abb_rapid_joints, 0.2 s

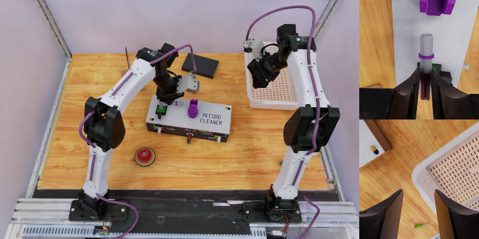R joints -1 115 119 -73 -23 -49, 439 -270 210, 32 39 -86, 78 -62 1, 44. L joints -29 124 121 -74 22 65, 384 57 152, -1 -43 -90, -100 9 -3, 16. Camera -171 17 974, 50 1 -87, 1 -100 0
T_ROB_R: MoveAbsJ [-1.0,115.0,118.9,-73.0,-23.5,-48.6], vmax, fine, tool0;
T_ROB_R: g_MoveTo 44.4;
T_ROB_L: MoveAbsJ [-28.7,124.1,120.5,-73.8,22.3,64.8], vmax, fine, tool0;
T_ROB_L: g_MoveTo 15.5;

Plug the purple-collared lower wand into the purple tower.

T_ROB_R: MoveAbsJ [-1.0,115.3,118.4,-72.8,-23.4,-48.6], vmax, fine, tool0;
T_ROB_R: g_MoveTo 45.3;
T_ROB_L: MoveAbsJ [-29.3,125.8,120.7,-73.6,26.9,66.9], vmax, fine, tool0;
T_ROB_L: g_MoveTo 0.0;
